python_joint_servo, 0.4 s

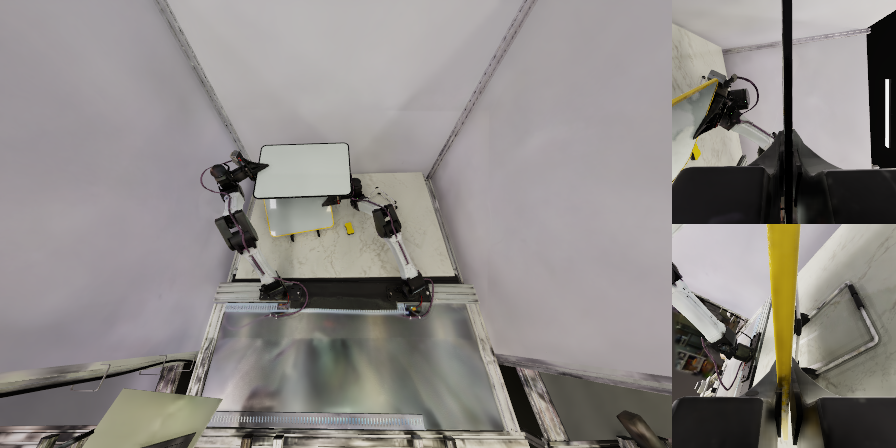R joints 26 155 118 39 -74 57, 447 105 117, -18 98 4, 56 14 -82, 4. L joints 26 117 96 41 77 -104, 491 358 348, 63 -78 8, -11 1 99, 4. Camera -165 16 949, 50 2 -86, 1 -100 -2
right.servo_j([0.448, 2.712, 2.062, 0.688, -1.296, 0.999])
right.gripper.move(0.004)
left.servo_j([0.462, 2.050, 1.669, 0.722, 1.347, -1.808])
left.gripper.move(0.004)

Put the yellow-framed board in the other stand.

right.servo_j([0.442, 2.699, 1.968, 0.815, -1.295, 1.011])
right.gripper.move(0.000)
left.gripper.move(0.000)
